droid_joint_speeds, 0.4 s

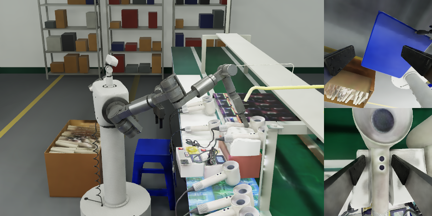R joints 39 49 -18 -52 91 94 25, 604 -650 225, 37 -22 -90, -33 -94 9, 52. L joints -118 -87 105 -109 -12 135 -21, 477 431 -194, 2 1 -100, 1 -100 -1, 94. Torso joints 0. Base. Camera -386 -2150 947, 31 89 -34, 95 -33 0

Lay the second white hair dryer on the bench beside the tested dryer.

[-0.01, -0.01, 0.03, -0.01, -0.01, -0.01, 0.01, 0.51, 0.00, 0.00, 0.00, 0.00, 0.00, 0.00, 0.00, 0.00, 0.000, 0.000, 0.000, -0.005]
